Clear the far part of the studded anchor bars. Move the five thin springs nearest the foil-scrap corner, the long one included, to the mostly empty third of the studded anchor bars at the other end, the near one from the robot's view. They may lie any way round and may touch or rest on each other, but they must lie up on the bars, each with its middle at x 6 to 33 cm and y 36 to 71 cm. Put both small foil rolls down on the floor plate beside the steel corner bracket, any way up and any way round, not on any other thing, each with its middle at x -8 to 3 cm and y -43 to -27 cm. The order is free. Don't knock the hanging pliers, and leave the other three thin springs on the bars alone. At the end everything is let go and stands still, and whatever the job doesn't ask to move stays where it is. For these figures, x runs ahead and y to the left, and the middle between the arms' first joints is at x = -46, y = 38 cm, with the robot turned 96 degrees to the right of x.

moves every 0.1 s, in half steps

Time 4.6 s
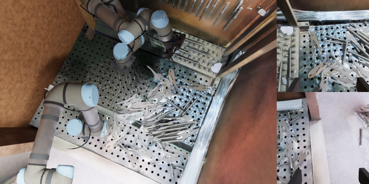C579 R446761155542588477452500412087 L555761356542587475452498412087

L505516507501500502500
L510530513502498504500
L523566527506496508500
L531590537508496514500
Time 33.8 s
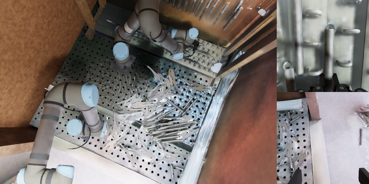C579 R446761155542588477452500412087 L596876415500600500461500408014

L498502501500500500485
L498502501500500500485
L497490499
L497478499
L498458501
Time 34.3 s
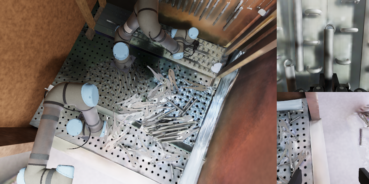C579 R446761155542588477452500412087 L595874415500600500461500408014

L502448499
L503448501
L502458499
L503476501
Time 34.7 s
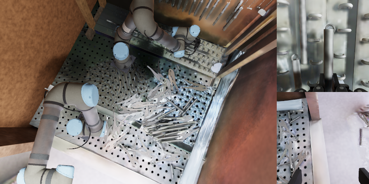C579 R446761155542588477452500412087 L595866415500600500461500408014

L502488499
hold
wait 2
L485498506
L470498511
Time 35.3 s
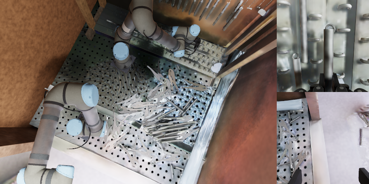C579 R446761155542588477452500412087 L594865416500600500461500408014

L432498523498500501490
L407498532
L374498542496500502490
L365498546
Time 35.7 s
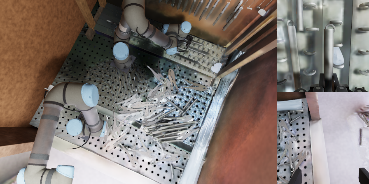C579 R446761155542588477452500412087 L576865422499600499461498408014

L355498548496500502490
L357498547496500502490
L355498548494500501490
L355498548
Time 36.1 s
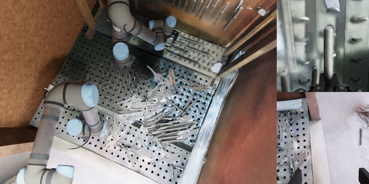C579 R446761155542588477452500412087 L550865430498600496461495408014

L355498548496500502490
L355498548
L355498548496502502490
L355498548
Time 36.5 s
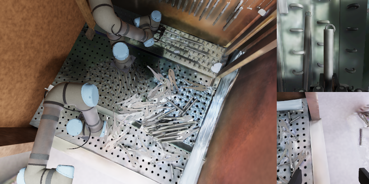C579 R446761155542588477452500412087 L524864439497600494460494408014

L355498548496500502490
L352498547496500502490
L353498549495500502490
L352500547
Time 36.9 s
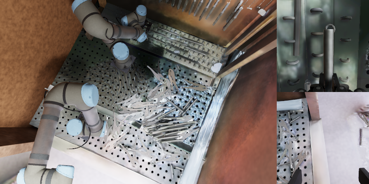C579 R446761155542588477452500412087 L497864448497600491460491409014

L354500546496500502490
L354500546
L353498549496500502490
L355498548496500502490
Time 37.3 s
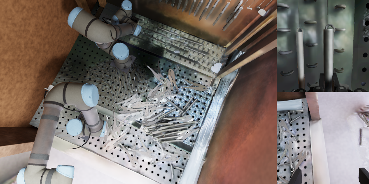C579 R446761155542588477452500412087 L471864456496599489460489409014

L365500546
L378502540496500502490
L409508531
L432512523
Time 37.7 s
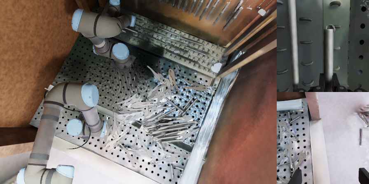C579 R446761155542588477452500412087 L450864463495599487460486409014

L460524513
L472532510
L488542503
L494546501
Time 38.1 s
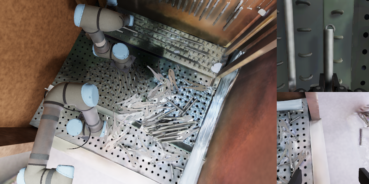C579 R446761155542588477452500412087 L446870465495599488460487409014

L499536498
L498526501
L499510498499500503514
L500506500498500501509
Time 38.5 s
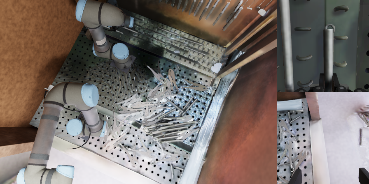C579 R446761155542588477452500412087 L446874465495599487460486409018

L499500498498500501509
hold
hold
hold
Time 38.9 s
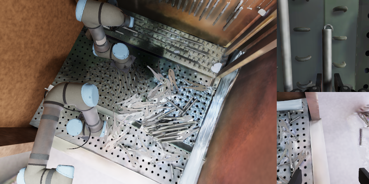C579 R446761155542588477452500412087 L446874464494599487460485409023

hold
L502482504
L502464505
L514446503
L527444497
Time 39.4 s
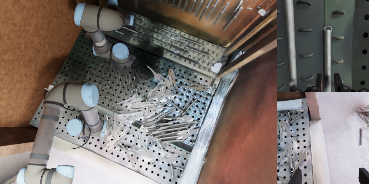C579 R446761155542588477452500412087 L447868465494599487460485409023

L570458480502496499514
L603472466504492498514
L634490448504490498513
L644496444504490498500
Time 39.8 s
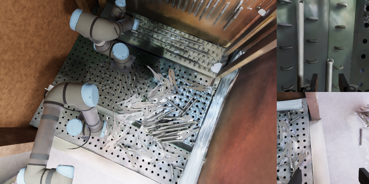C579 R446761155542588477452500412087 L466863459496599489465488407037

L650504439504490498500
L648502440504490498500
L646502441504490498500
L649502442504490498500
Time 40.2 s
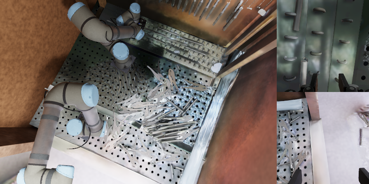C579 R446761155542588477452500412087 L493863448497600491471491405037

L649504442504490498500
L648502440504490500500
L649500442504490500500
L649500442504490500500
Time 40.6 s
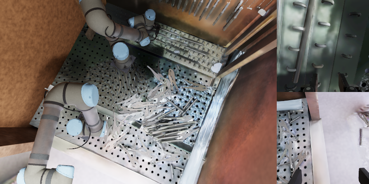C579 R446761155542588477452500412087 L520863438498600494477494403037

L649502442504490498500
L649502442504490498500
L649502442504490498500
L647502442504490500500
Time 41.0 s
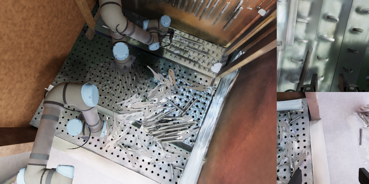C579 R446761155542588477452500412087 L547863427500600496483496402037

L647502442504490500500
L647502442504490500500
L636502447504492500500
L624504450504492500500
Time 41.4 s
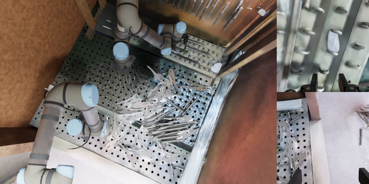C579 R446761155542588477452500412087 L574863417500600499489499401037

L591504464503494501500
L563504475
L527502488
L510502493
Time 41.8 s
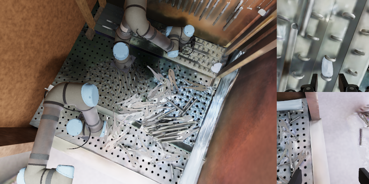C579 R446761155542588477452500412087 L584864413500600500491500400037

hold
hold
L499516498
L499530498
L499544498
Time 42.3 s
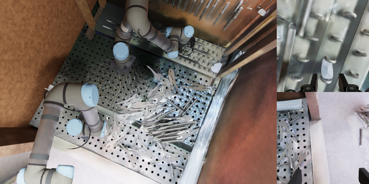C579 R446761155542588477452500412087 L585867413500600500491500400037

L497548499
L497546499
L497540499
L500526500
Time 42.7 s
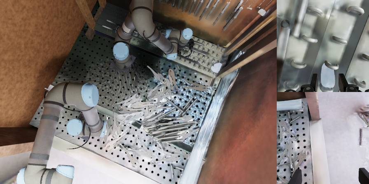C579 R446761155542588477452500412087 L584874413500600500491500400037

L500520500
L500510500500500500463
L499506498500500500463
L497502499500500500464
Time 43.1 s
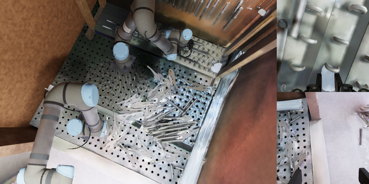C579 R446761155542588477452500412087 L584876413500600500491500400023

L497502499500500500477
L498500501500500500477
L498500501500500500477
hold
L498500501501500506490
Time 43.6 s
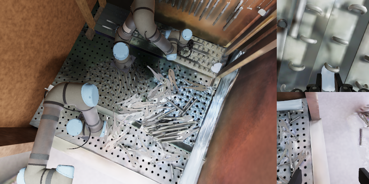C579 R446761155542588477452500412087 L584876413500600500491500400023

L498498501502500514490
L498496501502500525490
L498494501502500530490
L498494501504500533490
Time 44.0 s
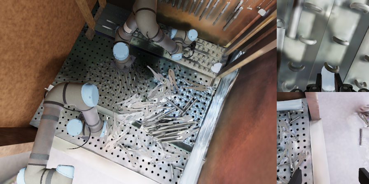C579 R446761155542588477452500412087 L584875413485599501491500400023

L496492502504500535490
L496494502503500531490
L495494502503500527490
L490490502501500517490
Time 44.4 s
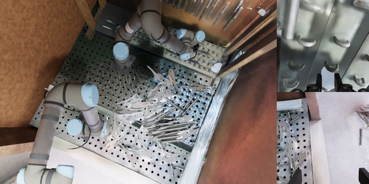C579 R446761155542588477452500412087 L584874413467594503491500400023

L484482503501498513490
L484470503500500496490
L486460504499500483490
L493458503500500474490
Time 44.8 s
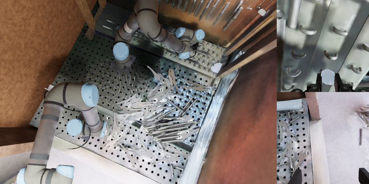C579 R446761155542588477452500412087 L582868413471596503491500400022

L500462500498500475490
L500478500498500486490
L500490500
hold
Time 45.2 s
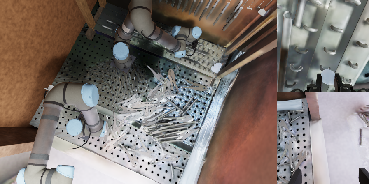C579 R446761155542588477452500412087 L582865413479598502491500400022

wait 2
L512500488502500499490
L522500475504502500490
L544500446508508499490
L559500426512512497490
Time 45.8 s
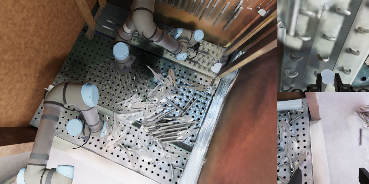C579 R446761155542588477452500412087 L587864407480598505488503401022

L579500402515516495490
L588500392517516495490
L593500383517518495490
L593502383517518495490
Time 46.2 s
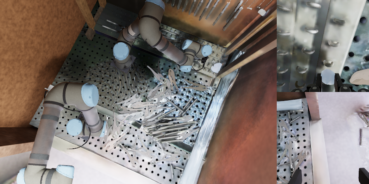C579 R446761155542588477452500412087 L603864388485597517478514403022

L593502383517518495490
L594502385517518495490
L592502386516518493490
L588506387516518493490
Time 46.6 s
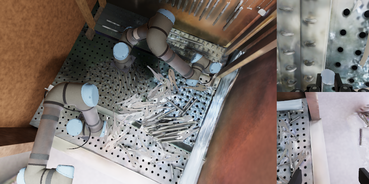C579 R446761155542588477452500412087 L620865367491595529468525409022

L571528408513514494490
L557550430509512496490
L530580463505506498490
L517594479
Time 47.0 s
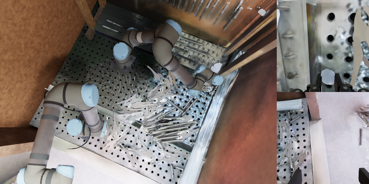C579 R446761155542588477452500412087 L629874355495594534463530412022

L502598495
L499592498
L497566499
L498546501
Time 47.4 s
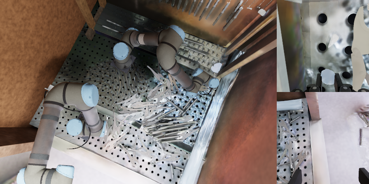C579 R446761155542588477452500412087 L629889355495594535463531412022

L500526500
L498524501
L500514500500502500514
L500506500500502500512
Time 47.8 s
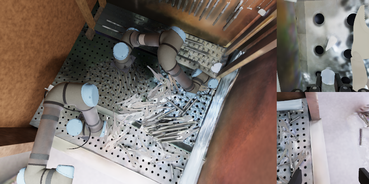C579 R446761155542588477452500412087 L629892355496594535463531412025

L500502500500500500512
L498502501500500500506
hold
hold
